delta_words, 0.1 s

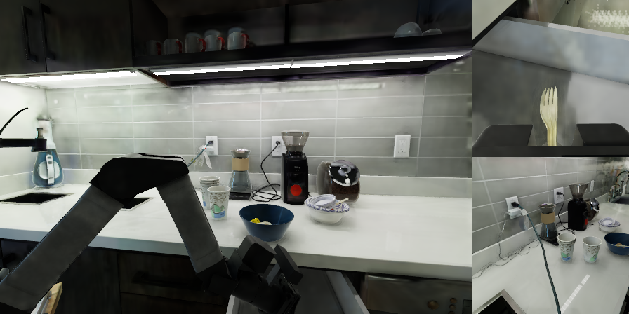R 124 446 398, 81 57 13, 16 1 -99, 8. Camera 315, 0 11 99, 100 1 0

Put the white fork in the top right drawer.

R left 4 down 18 near 5 tipnear 1 tipleft 1 open 21
